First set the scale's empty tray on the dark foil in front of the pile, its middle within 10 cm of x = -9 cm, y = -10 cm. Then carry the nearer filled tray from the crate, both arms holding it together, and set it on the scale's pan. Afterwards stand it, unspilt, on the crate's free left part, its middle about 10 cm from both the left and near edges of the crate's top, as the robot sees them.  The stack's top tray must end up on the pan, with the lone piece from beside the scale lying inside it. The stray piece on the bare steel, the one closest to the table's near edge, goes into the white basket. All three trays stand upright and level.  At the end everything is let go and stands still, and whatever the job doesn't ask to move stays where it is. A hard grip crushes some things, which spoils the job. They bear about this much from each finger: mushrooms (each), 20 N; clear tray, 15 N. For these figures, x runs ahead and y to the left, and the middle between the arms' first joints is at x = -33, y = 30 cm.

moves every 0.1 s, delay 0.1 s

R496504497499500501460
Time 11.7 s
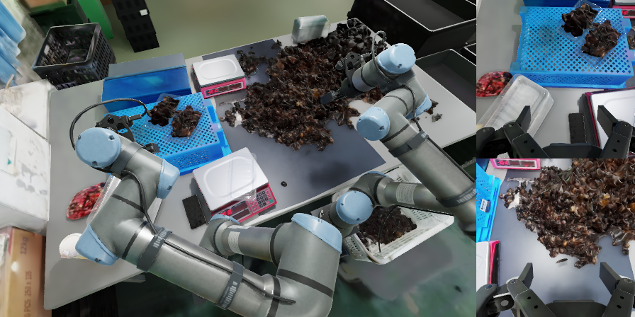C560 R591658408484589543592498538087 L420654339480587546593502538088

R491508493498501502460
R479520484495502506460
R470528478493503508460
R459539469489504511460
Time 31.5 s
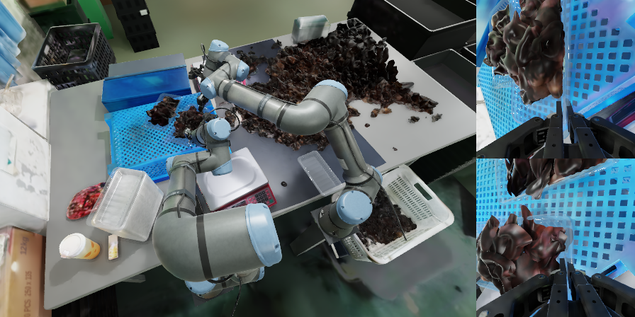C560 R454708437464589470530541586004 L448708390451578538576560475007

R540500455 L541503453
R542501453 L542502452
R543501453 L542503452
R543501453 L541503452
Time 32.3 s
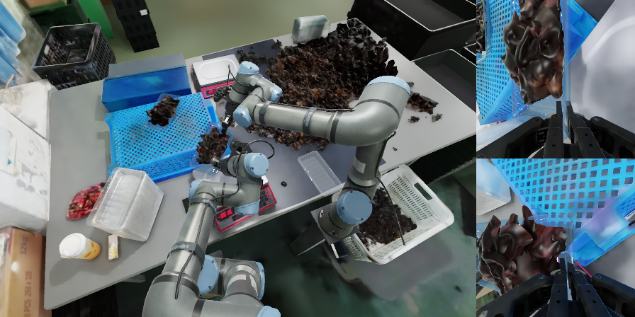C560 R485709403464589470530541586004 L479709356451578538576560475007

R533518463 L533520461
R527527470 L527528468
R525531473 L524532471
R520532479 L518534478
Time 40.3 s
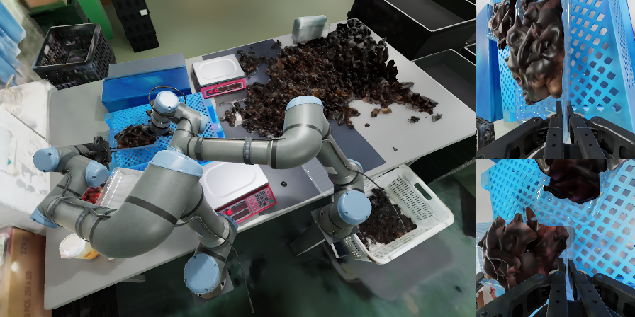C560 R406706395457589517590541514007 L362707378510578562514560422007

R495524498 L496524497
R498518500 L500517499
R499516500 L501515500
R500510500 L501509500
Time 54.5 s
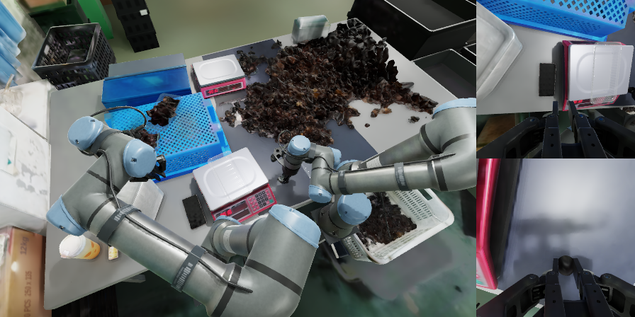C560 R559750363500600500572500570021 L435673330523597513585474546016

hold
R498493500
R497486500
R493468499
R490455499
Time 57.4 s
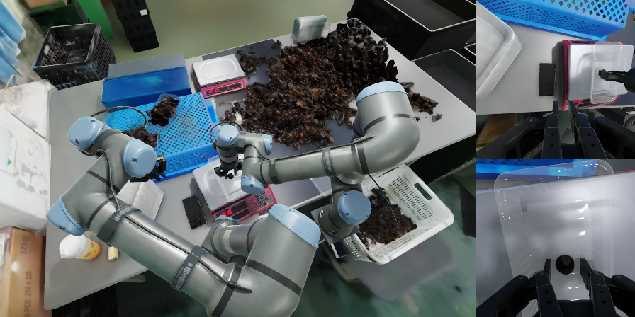C560 R491732360500600500592500538041 L435673330523597512585474546016

hold
hold
R500493500
R500486500
R500468500
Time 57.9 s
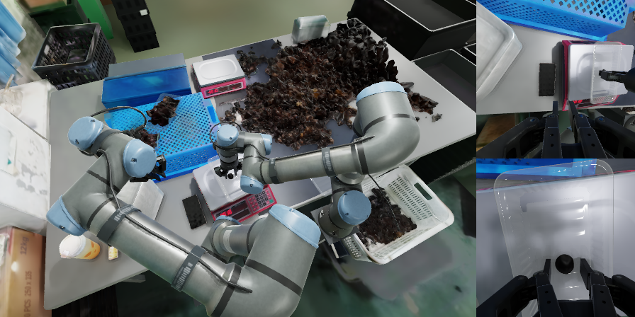C560 R491731360500600500592500538041 L435673330523597512585474546016

R500456500
R511452503
R523459505
R546476509
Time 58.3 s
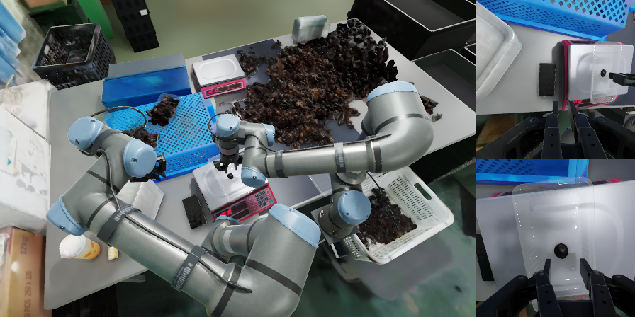C560 R493716361500600500592500538041 L435673330523597512585474546016

R562490512
R577500515
R582500516
R585501516
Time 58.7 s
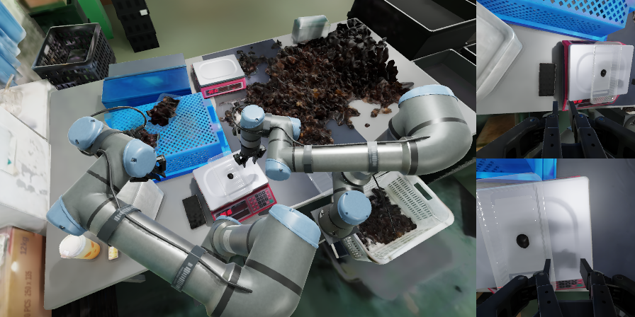C560 R516712365500600500592500538041 L435673330523597512585474546016

R585501516
R584501516
R584501516
R584502516
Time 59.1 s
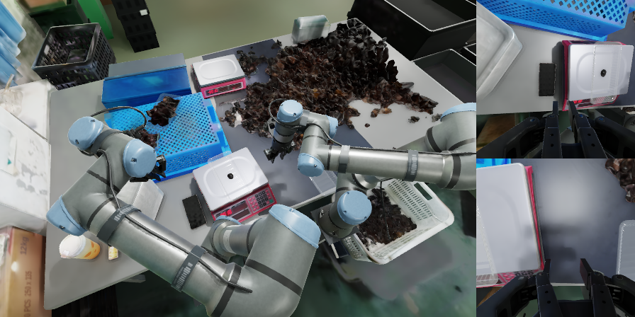C560 R547712371500600500592500538041 L435673330523597512585474546016

R585502515
R585503515
R584504516
R584506516
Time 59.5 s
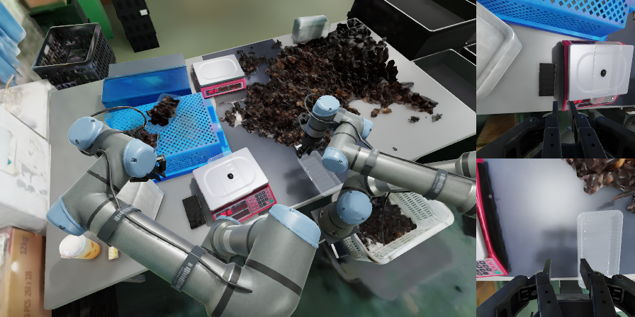C560 R578713378500600500592500538041 L435673330523597512585474546016

R584507516
R584508515
R583509516
R583511516
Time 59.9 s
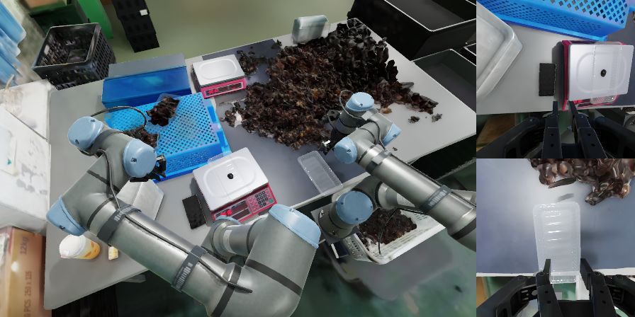C560 R609715384500600500592500538041 L435673330523597512585474546016

R583512516
R583512517
R583513517
R583514517
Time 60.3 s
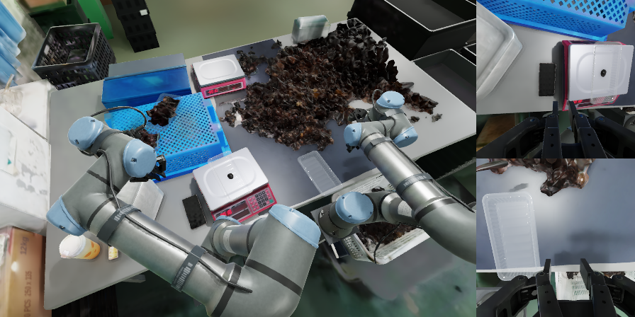C560 R639720390500600500592500538041 L435673330523597512585474546016

R582513517
R582513517
R582513517
R583514517
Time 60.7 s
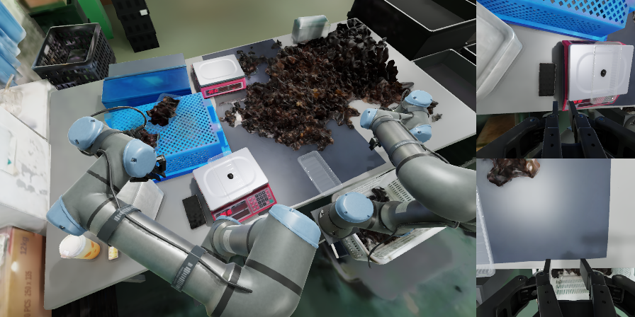C560 R669725396500600500592500538041 L435673330523597512585474546016

R583514518
R578518518
R574522518
R563529517
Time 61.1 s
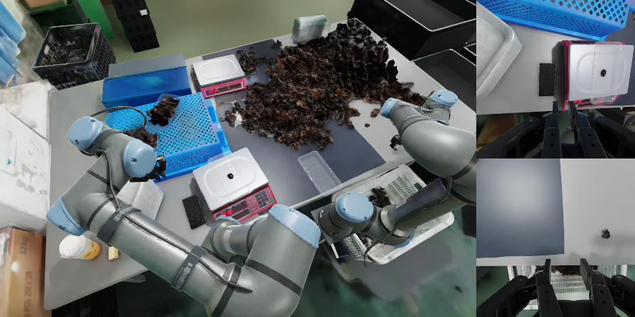C560 R699730403500600500592500538041 L435673330523597512585474546016

R557532517
R546535516
R542535516
R529527511
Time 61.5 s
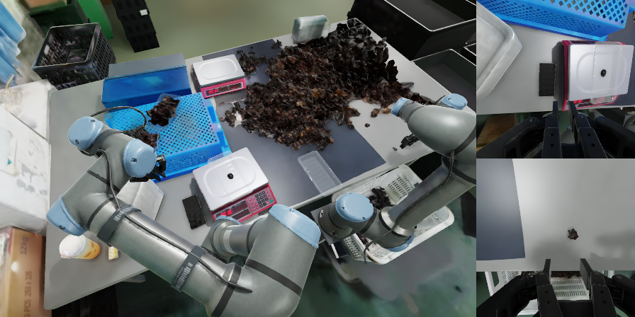C560 R719742409500600500592500538041 L435673330523597512585474546016

R520518508
R508508503
R503504502
hold
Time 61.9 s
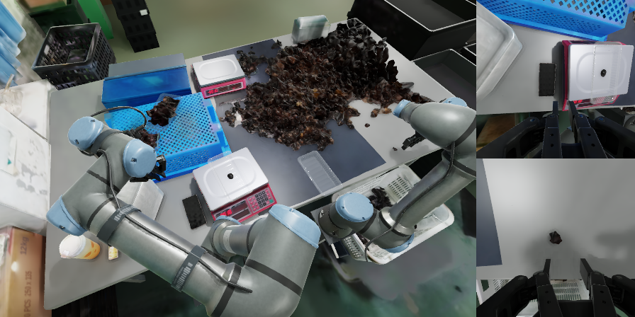C560 R725748412500600500592500538041 L435673330523597512585474546016

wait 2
R498503501500495500500
R496505503500490500500
R492511507500477500500
R488515510500468500500
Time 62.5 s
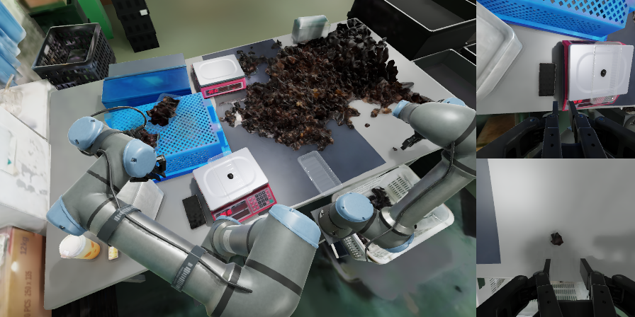C560 R725749413500600500589500546041 L435673330523597512585474546016

R486518512500463500500
R487517511500466500500
R491516508500477500500
R495515504500486500500
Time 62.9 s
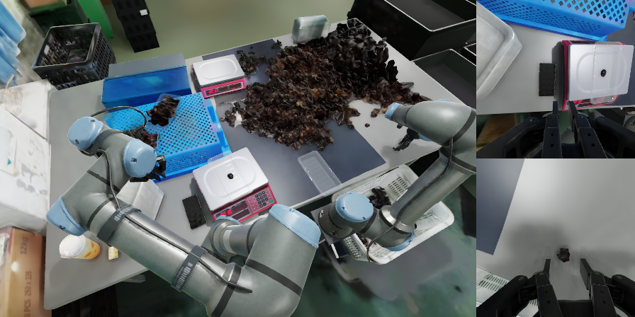C560 R720755417500600500562500578041 L435673330523597512585474546016

R498513502500495500500
R499512501
R499508500
R499504500
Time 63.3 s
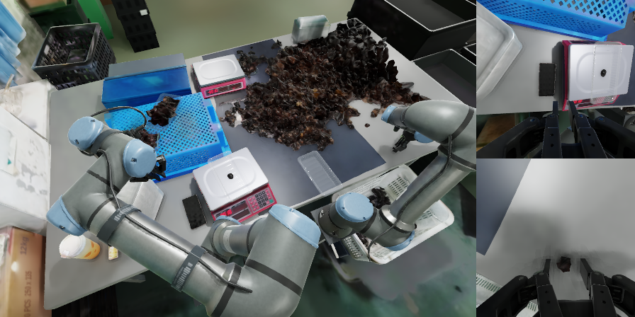C560 R719760417500600500556500583041 L435673330523597512585474546016

R499500500500500500474
R500500501500500500474
R500500500500500500475
R499498499499500500489
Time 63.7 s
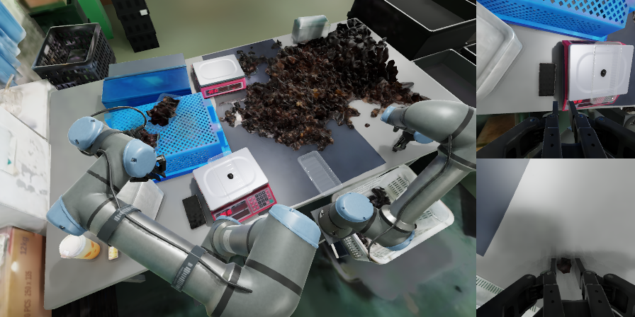C560 R719760417500600500556500583021 L435673330523597512585474546016

hold
hold
R501494501
R501490501
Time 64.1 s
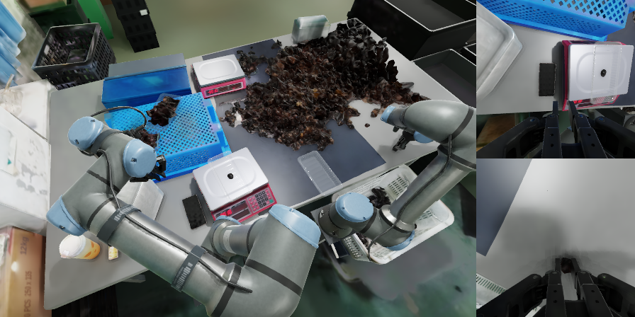C560 R719760417500600499555501583016 L435673330523597512585474546016

R501480501
R500473500
R500474500
R500481500
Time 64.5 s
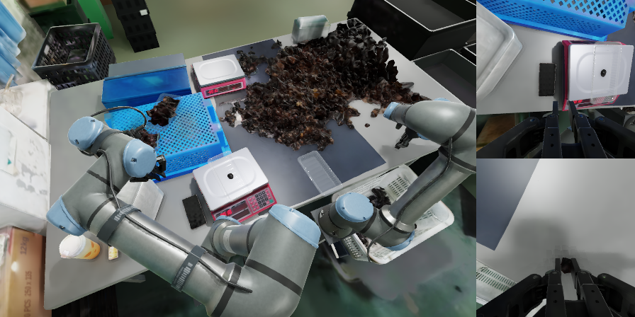C560 R719753417500600499555501583016 L435673330523597512585474546016

R501491501
R501495501
hold
hold
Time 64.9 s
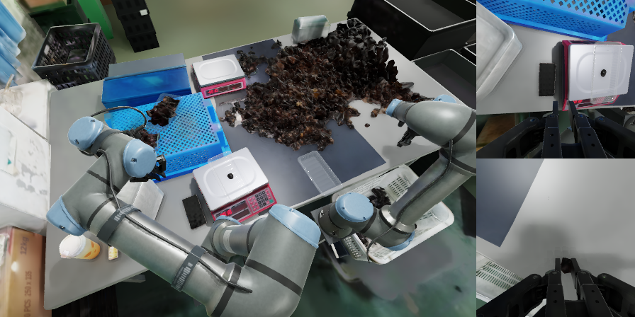C560 R719750417500600499555500583016 L435673330523597512585474546016

hold
R502499495500504500500
R503499489500507500500
R507498475500518500500
R509497465501525500500
R513496453501536500500
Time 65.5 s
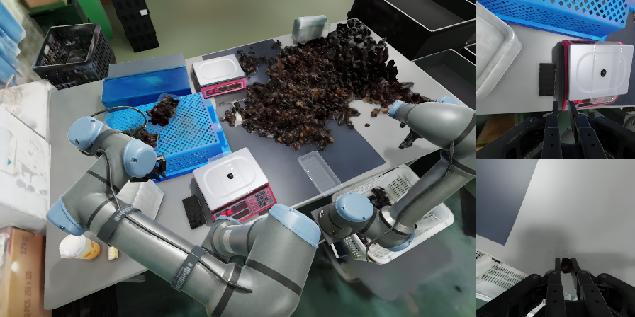C560 R721749412500600499566500575016 L435673330523597512585474546016

R513495448500541500500
R514495446500545500500
R514495448500545500500
R514496449500545500500
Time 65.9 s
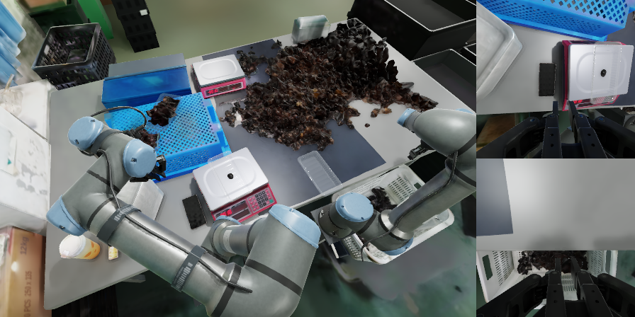C560 R726747393500600500595500532016 L435673330523597512585474546016

R513496451500546500500
R513496450500546500500
R513496450500545500500
R514496449500545500500
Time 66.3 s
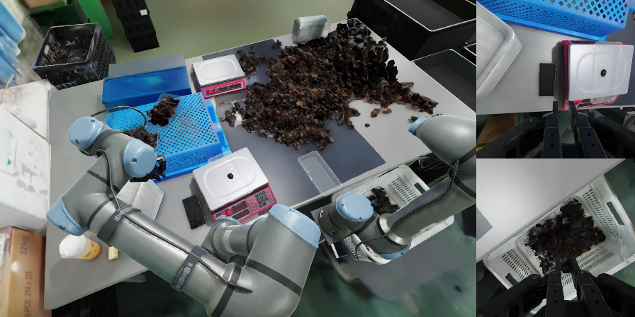C560 R731746375500600500597500474016 L435673330523597512585474546016

R513496448500545500500
R514499447500544500500
R514503447500542500500
R512521455500535500500
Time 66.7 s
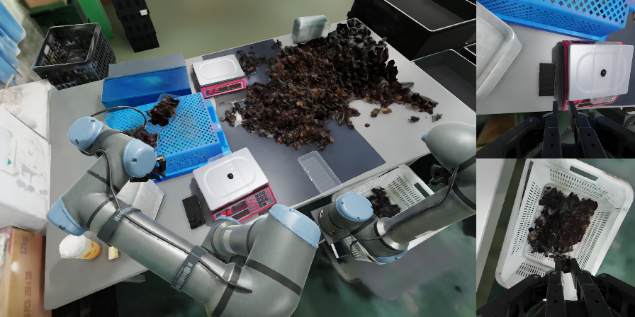C560 R736745356500600500568500427016 L435673330523597512585474546016

R510537462500530500500
R506562477500518500500
R505575486500511500500
R501586497
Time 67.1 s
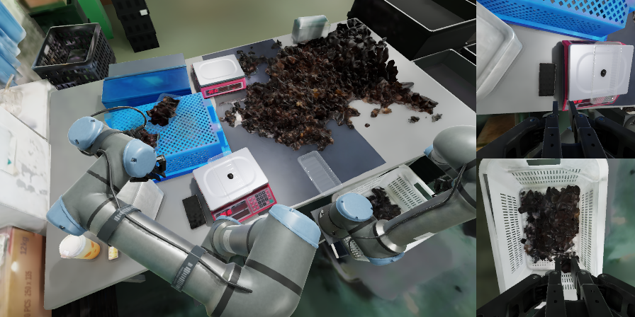C560 R740760344501600500540500408016 L435673330523597512585474546016

R501586499
R499586501
R500586501
R500586502
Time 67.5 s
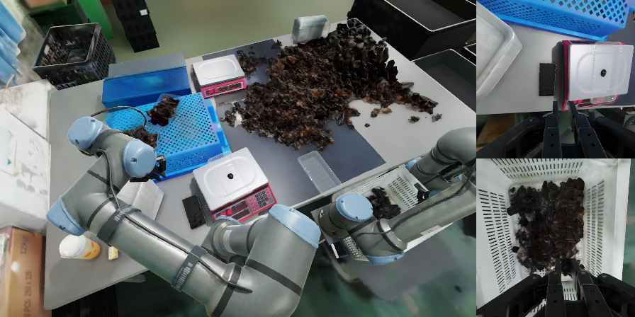C560 R740791344500600500538500407016 L435673330523597512585474546016

R501586503
R500585503
R500585502
R500585502
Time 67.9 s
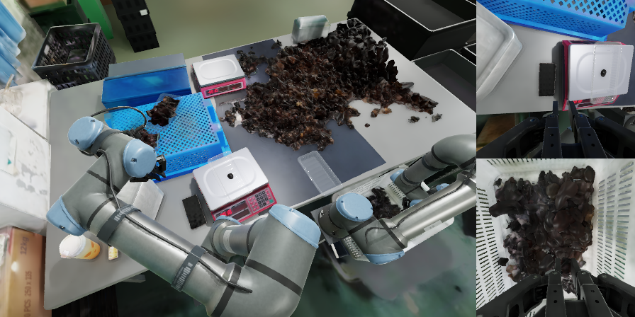C560 R741822345500600500538500407016 L435673330523597512585474546016

R500585502
R499576502
R499567501
R499551501
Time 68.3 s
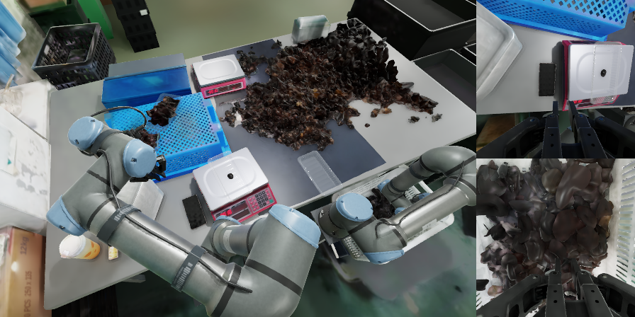C560 R741851346500600500538500407016 L435673330523597512585474546016

R499541500
R499528500
R499523499
R499513500
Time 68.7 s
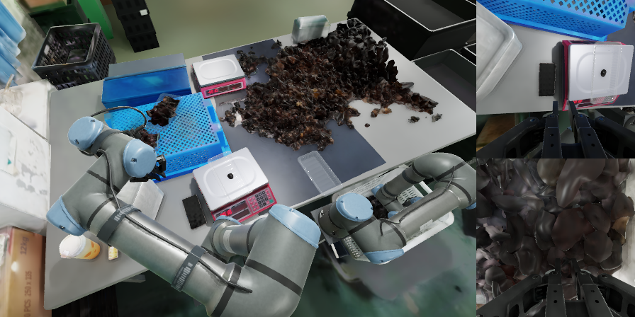C560 R741865346500600500538500407016 L435673330523597512585474546016

R499506499
hold
hold
R499501500500500500524
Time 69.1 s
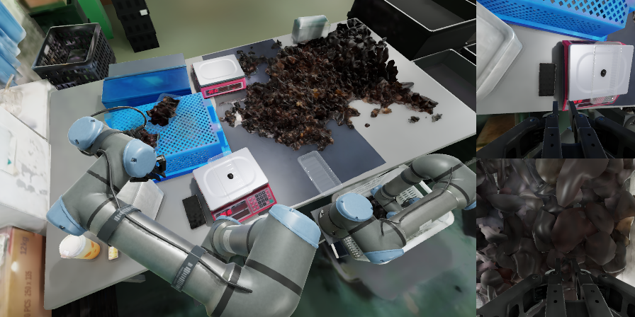C560 R741867346500600500538500407016 L435673330523597512585474546016

R499501500500500500524
R499501500500500500523
R499501499500500501511
R499493500
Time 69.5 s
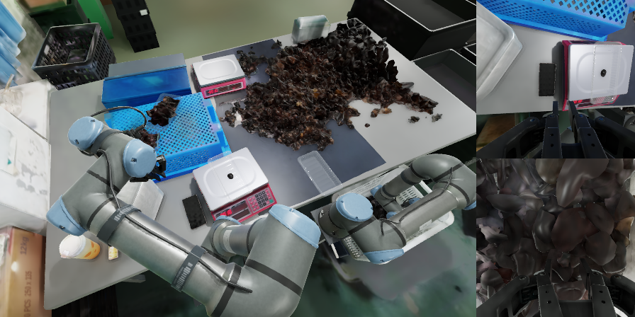C560 R741867346500600500538500407039 L435673330523597512585474546016

R499485500
R501463501
R502448501
R502427501
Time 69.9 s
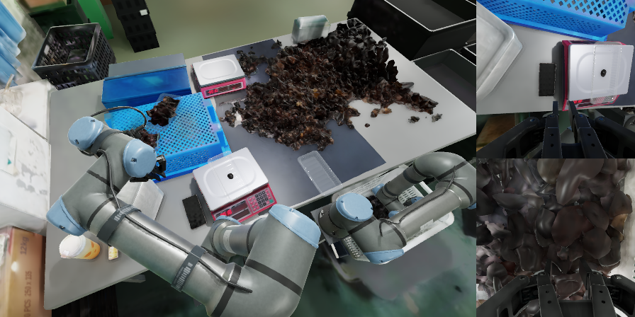C560 R741859345499600500538500407039 L435673330523597512585474546016

R501417501
R502409501
R502409501
R502409501
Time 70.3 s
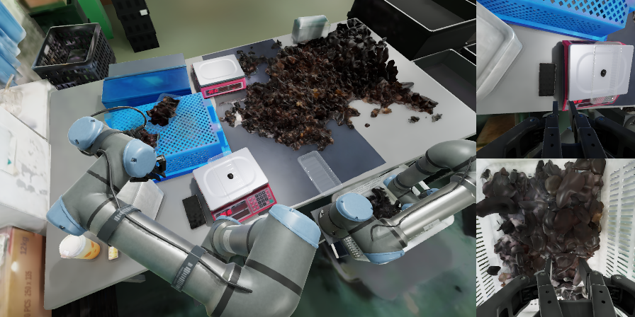C560 R741830346499600500538500407039 L435673330523597512585474546016

R501409501
R501420501
R501430501
R501453500
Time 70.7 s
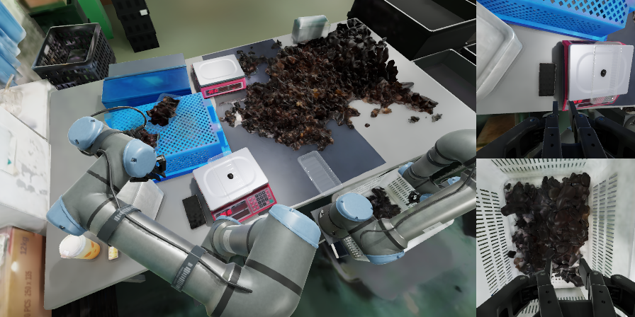C560 R741799346499600500538500407039 L435673330523597512585474546016

R500467500
R500487500
R500493501
hold
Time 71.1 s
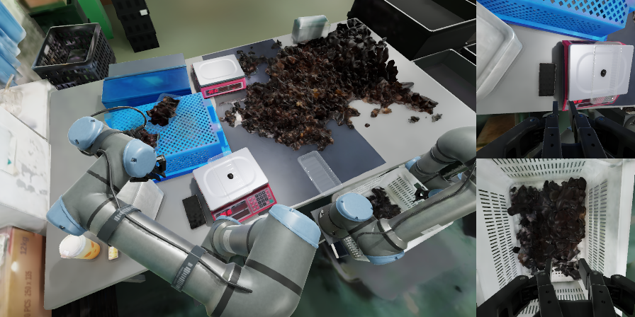C560 R741788346499600500538500407039 L435673330523597512585474546016

hold
hold
hold
hold
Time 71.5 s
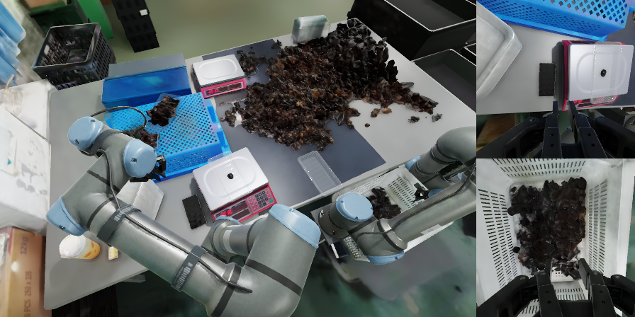C560 R741788346499600500538500407039 L435673330523597512585474546016

hold
hold
hold
hold
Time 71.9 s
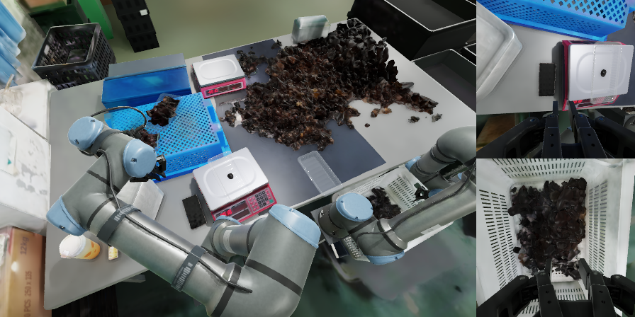C560 R741788346500600500538500407039 L435673330523597512585474546016

hold
hold
hold
hold
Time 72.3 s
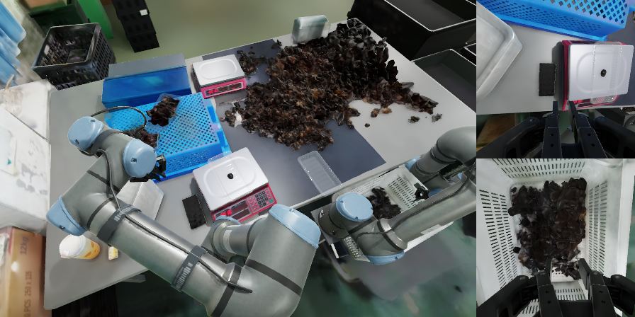C560 R741788346500600500538500407039 L435673330523597512585474546016

done
